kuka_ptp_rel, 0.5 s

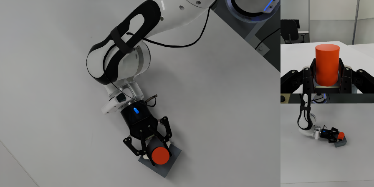R joints 3 38 -9 -103 101 92 -142, 678 207 105, 22 97 0, 97 -22 0, 46. Camera 732 187 984, -15 -17 -97, -74 67 0

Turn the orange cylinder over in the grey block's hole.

PTP_REL {A1 0.44, A2 -4.77, A3 -0.44, A4 -1.61, A5 -0.77, A6 0.70, A7 4.51}
GRIP(4.9)
